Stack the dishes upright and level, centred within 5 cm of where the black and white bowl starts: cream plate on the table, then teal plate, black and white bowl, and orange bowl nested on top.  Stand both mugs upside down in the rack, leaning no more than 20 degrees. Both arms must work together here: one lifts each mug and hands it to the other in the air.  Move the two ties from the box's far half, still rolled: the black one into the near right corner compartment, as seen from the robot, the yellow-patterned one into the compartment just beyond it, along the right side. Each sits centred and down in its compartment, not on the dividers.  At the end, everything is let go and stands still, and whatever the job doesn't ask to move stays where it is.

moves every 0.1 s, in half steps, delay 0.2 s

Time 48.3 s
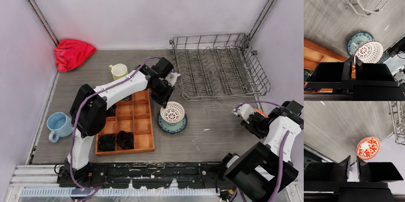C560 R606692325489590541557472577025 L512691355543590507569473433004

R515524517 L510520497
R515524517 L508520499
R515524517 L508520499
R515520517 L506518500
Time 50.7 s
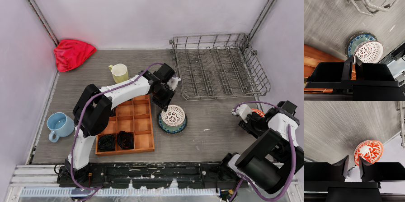C560 R609701330489591541557472577027 L514699354542590508569474432005

hold
hold
hold
hold
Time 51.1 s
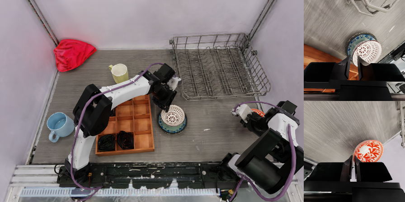C560 R609701330489591540557472578005 L514699354542590508569474433020

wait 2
L496488502
L494478502
L490460507
L485446509
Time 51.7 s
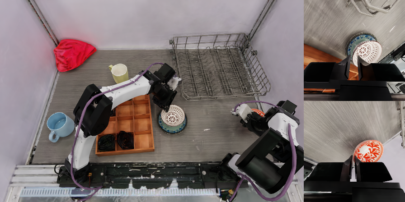C560 R609701330489591540557473578005 L514698354542591508570474433020

R500482498 L479434511
R500464498 L477428509
R500440500 L472432508502502500500
R500420506 L469438510504504498500
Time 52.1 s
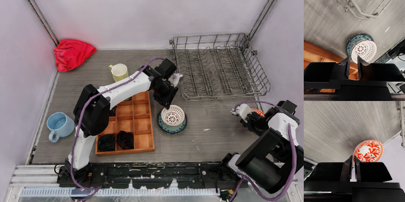C560 R609700329488591539557474578005 L515691355542590508569474432020

R479418511510486495497 L451450519508508498500
R453424513512476493497 L442446532512512493500
R422440509510468495497 L435442544517514489500
R410450508510464497497 L431442546519518487500
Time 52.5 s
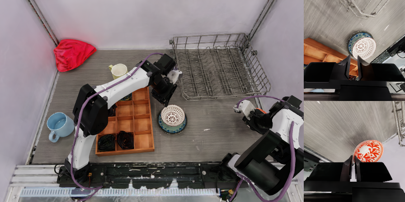C560 R607693328486592536557477579005 L512687357540591508568476431020

R412456510510464497497 L432450540519520487500
R414460509510466497497 L436462534517522487500
R412464510510468499497 L438468534517522487500
R412464508510470499497 L440470538519524487500
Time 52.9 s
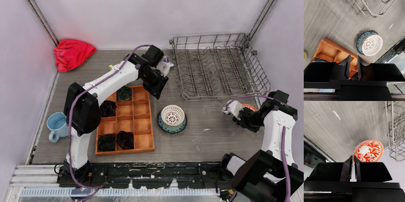C560 R593687329480592533540477589005 L502682364543590513565480426020

R414464507510470499497 L440466540521524485500
R414464509512472499497 L442462542521524485500
R417462513512472499497 L442462540521524485500
R417458517514474501497 L442462540521524485500
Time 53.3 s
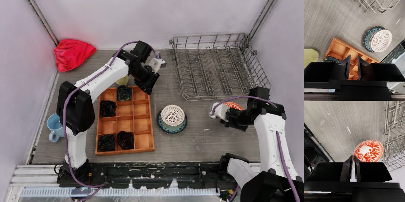C560 R578685328473592528522478595005 L492682370545588514559483421020

R417454521516474501497 L442462538521524485500
R415454521516474503497 L444462538523524485500
R413456523516474503497 L444460536523524485500
R411456526516476505497 L444460536523524483500
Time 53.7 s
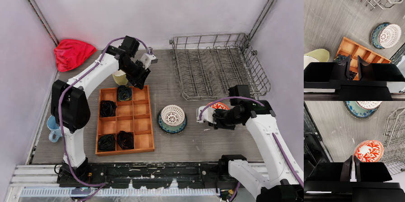C560 R564682327468592521503479598005 L483680378549586517552487416020

R410456528516476505497 L444458536523524483500
R406456532518476507497 L444458536523524483500
R402452534519474509497 L446456537523526485500
R398452536521474511497 L450454537523526485500
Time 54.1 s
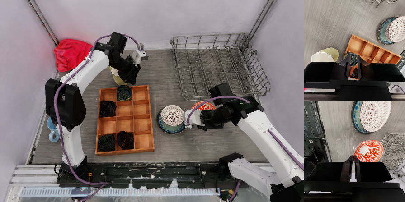C560 R550680326466593514486480597005 L474679384553583519545491411020

R398454536519474511497 L450458539523526485500
R404456536521474513497 L452476533517524485500
R414460533519478513497 L457492525511522487500
R436464532519486515497 L473500514505518490500
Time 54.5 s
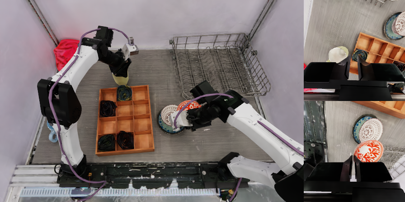C560 R537677326465593508471481594005 L465673391558578524537501407020

R448474531519490515497 L479502509505516490500
R456484531517492515497 L483500509505514490500
R460488531517492515497 L483498509503512488500
R464494528517494513497 L486502507503510490500
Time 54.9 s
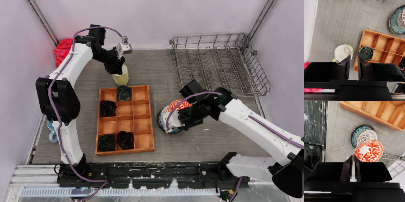C560 R530676327464593506463480591005 L460674395560577523531504405020

R472496526517496513497 L494504500501508490500
R475502524515496513497 L500506494499506490500
R481506521513498511497 L502508494497504490500
R481506521513498511497 L502512494497504490500
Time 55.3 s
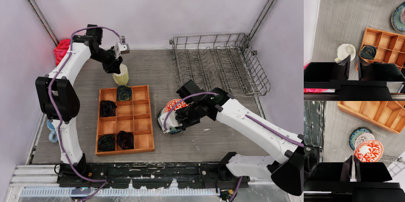C560 R527677328463593507462478590005 L457675397561576523529506404020

R481504521513498511497 L500514494497504490500
R481500523513498511497 L500514494497504490500
R481494523513498511497 L500514494497504490500
R481490523513498511497 L500512494497502490500
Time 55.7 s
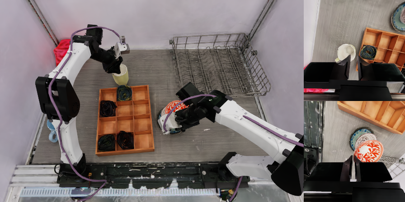C560 R527680327463593507461478590005 L458675397561575523528506404020

R481490521513498511497 L500512494498502492500
R483490519513498511497 L498510494498502492500
R485490519513498511497
R487488515511498509497 L502496500
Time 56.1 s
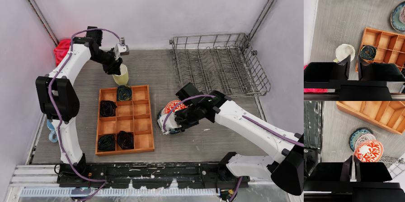C560 R527681328462592508462477589005 L457677396563575522528504404020

R491486511508498507497 L502496500
R494488506506498506497 L502498498
R498492502
hold
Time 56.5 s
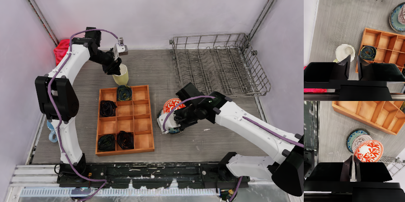C560 R525680330459591511462472588005 L457677396565573521527504404020

hold
hold
hold
R496514502 L504508500498500500510
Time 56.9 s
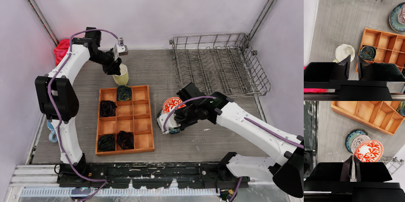C560 R525679330458590512462470588005 L457677396565573521527504404020

R492526506 L506518500498500498510
R491542509 L508532501498500498508
R489552511 L506540504496500496500
R489550511 L508534505
R491542509 L507530510
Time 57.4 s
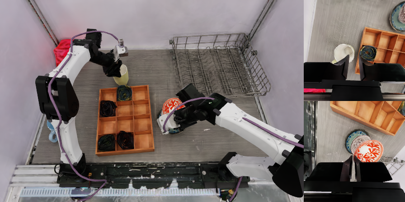C560 R525682331458590512462470588005 L457680396565573520527503404030

R491534509 L508532505
R492528506 L506530504
R492528506 L506528504
R494522504 L504522504
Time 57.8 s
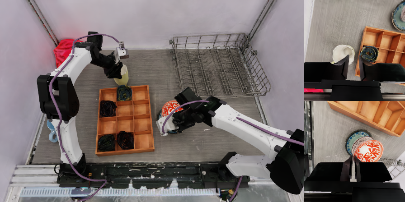C560 R524688331459590512462471588005 L458683396566572520527503404030

R494522504 L504522506
R496522502 L504526504
R496526502 L504530502
R498524502 L504526502
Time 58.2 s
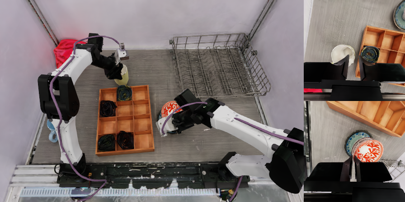C560 R524690332458590513462470588005 L458685397566572521527503404030

R498518502 L506520502
R498510502 L506514502
R498508500 L506512502
R498510500 L504512500
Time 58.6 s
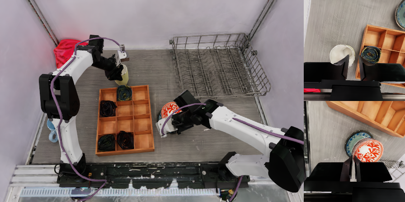C560 R524692332458590513462470588005 L458687397566572521527503404030

R500508500 L504510500
R500508498 L504510500
L502506500
hold
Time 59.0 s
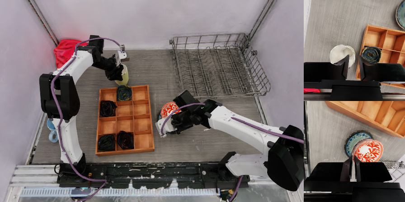C560 R523693332458590512462470588005 L458688397566572520527503404030

hold
hold
hold
hold
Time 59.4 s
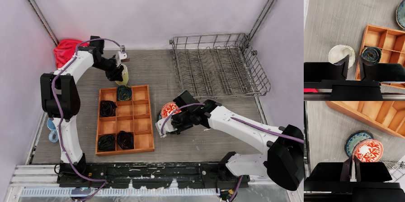C560 R523694332458590512462471588005 L458689397566572520527502404030

hold
R500498500498500502517 L500498500502500500470
R500500500498500502517 L500496500502500500470
R500500500498500500515 L500496500502500500481
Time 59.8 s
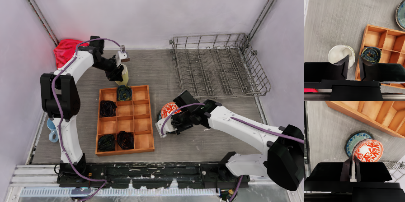C560 R523694332458590512462471588005 L458689397566572520527501404025

R502500496
R506502496
R506502496
R506502496
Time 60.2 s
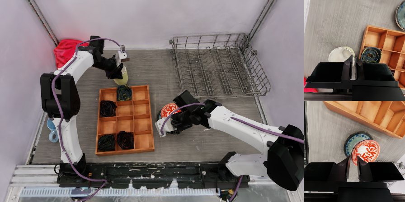C560 R522693332457589512462470587020 L458689397567572520527502404005

R506502496
R504502496
R506482494
R505464490
R505436486
R507414482
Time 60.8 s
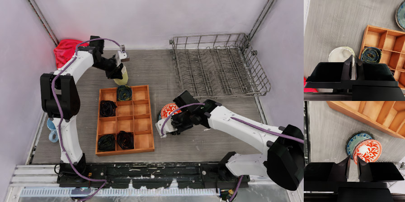C560 R523693331458590510461472588020 L458689397567572520527502404005

R509414481501506508500 L498480498
R511426481495514512500 L498462498
R507454484487520517500 L500432498
R499470490483526519500 L502402500
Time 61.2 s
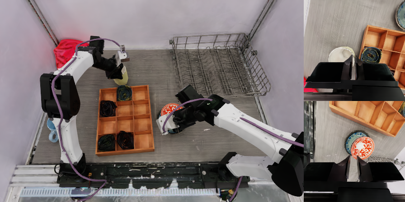C560 R524682331456589512462469587020 L458689397567572520527502404005

R494476500485528523500 L505382512506500500496
R485474509484532529500 L509374519508496496496
R477468517484536535500 L513384515503492492496
R472466526485540541500 L514416507489480487496
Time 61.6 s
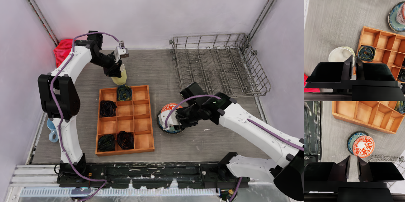C560 R524679329452587510473474593020 L458680395566573517528498404005

R466464530487542543500 L514444505479472481496
R464464530487542545500 L518464507472466476496
R462468528487542545500 L521468511470464472496
R466472528485542545500 L527464514472464468496
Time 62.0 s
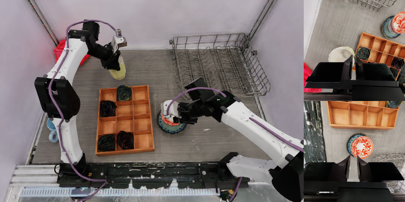C560 R523676331442580513494480598020 L459669395566572520537492407005

R466478528483542543500 L529458518472464466496
R468476530483544543500 L530456524474464464496
R466474530485544545500 L530456528474464464496
R468472530485544545500 L530458530474464462496
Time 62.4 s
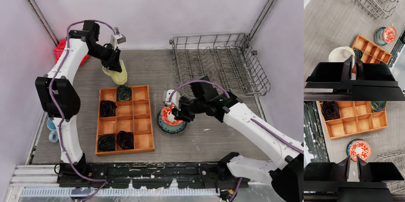C560 R519674335432571519515489598020 L461669393568571519552471419005

R468470534485544547500 L532458528474466462496
R468466536487544547500 L534458526472466462496
R468466538487544547500 L533464522470468462496
R468464538487544547500 L533470518465468460496
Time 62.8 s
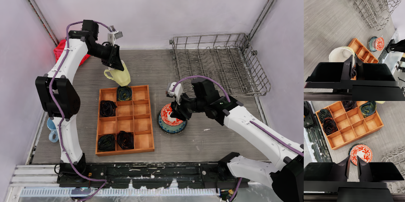C560 R516673338426561527536503593020 L463666394572566521562453437005

R470462540489544547500 L531476516463470460496
R473462542489546545500 L531474516463470460496
R475462544491548545500 L531468518465472460496
R475460544491548545500 L531466518465472458496
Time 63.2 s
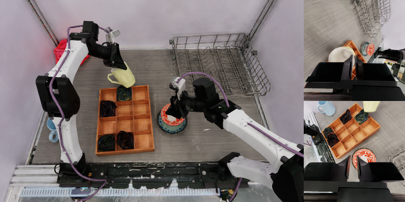C560 R512672341421551535550519584020 L466666394575562522565436458005

R475458546491550545500 L531464516463474458496
R473458542491548547500 L531462514463474458496
R473458542491548547500 L531456514463476458496
R475462542489548547500 L531456512461476458496
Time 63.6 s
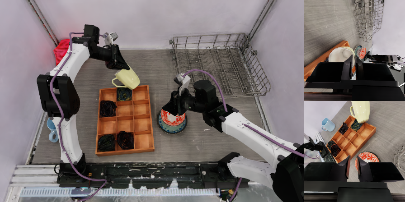C560 R509670345422542547562536570020 L469668395579558522561423483005

R477464544489550545500 L531450510461478458496
R477464544489550545500 L531448510461478456496
R481466541489550545500 L531446508461480456496
R483466543489552547500 L532444506459482456496
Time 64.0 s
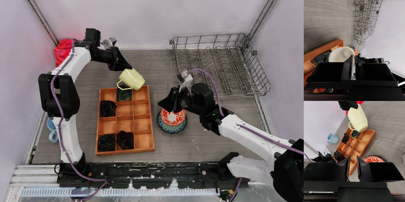C560 R506668348426534558566551554020 L472669396581553522553416509005

R485466543489552547500 L532436506461484456496
R487464543489552547500 L534434504461486456496
R489462543489552549500 L532436502459486456496
R489460543489554549500 L532434500459488458496
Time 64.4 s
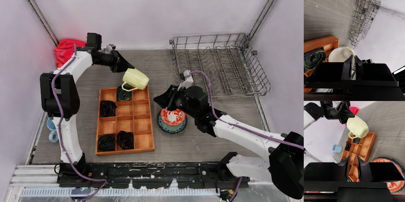C560 R502667352434529569566566536020 L474670397584549523540415535005

R489458543489554549500 L532432500459490458496
R489454541489552549500 L534428498461492458496
R491446543493550549500 L536428496463494460496
R495440540499544542500 L534430492472498464496
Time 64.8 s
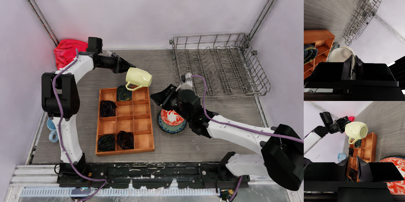C560 R499668355445528578561578515020 L476671398587544523524422558005

R496442536501540540500 L532426492478502467496
R496446532500538536500 L530424492480504467496
R494450530500536536500 L528424492482504469496
R494452528500534534500 L527430488482504469496
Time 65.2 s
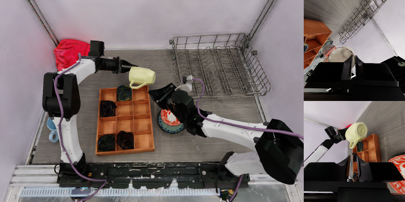C560 R497666358455527585552586500020 L478671398589540522512433573005

R498456526500532532500 L527434486482506471496
R501460522502526526500 L523432487490508475496
R503466516503520520500 L521426489499510478496
R505472512505516514500 L517428489507512480496
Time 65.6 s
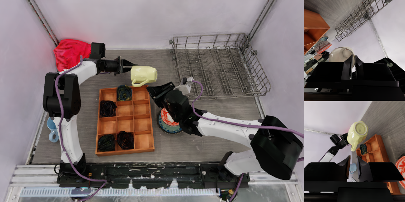C560 R495664361462525589542591492020 L480671398590537521504443582005

R504474508505512510500 L515432487509512481496
R502476506507510510500 L515434487511512483497
R502474506506508508500 L515436485511514483497
R502476506506508508500 L515438485511512485497
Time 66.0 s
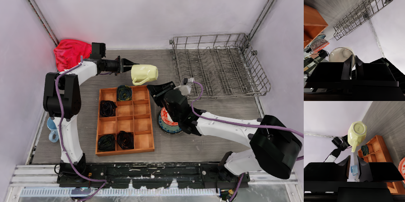C560 R495663362465524590538592490020 L480670399591536521502446584005

R500478506506506508500 L511446487509510487497
R500482504504504506500 L508456494509508491497
R498488502 L502472498506504494497
R498494500 L498490504
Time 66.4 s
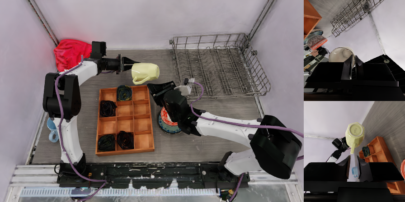C560 R496661362468522592536593490020 L482665397594530518502444583005

L498502506
L499506508
L498506506
L496506506
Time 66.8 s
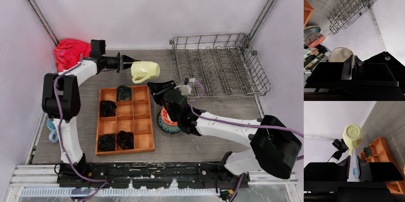C560 R495660363468521593534593491020 L482661396595527517502442581005

L498508506
L496508506
L498510506
L498510504
L498512504
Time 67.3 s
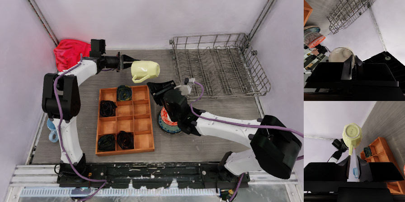C560 R495660363468521593534593491020 L482661396595527517502441581005

L498512504
R496494496494502502524 L498512504
R492484493490504505524 L498510504
R484482501484510507518 L498510504
R483486511481514509500 L498510502
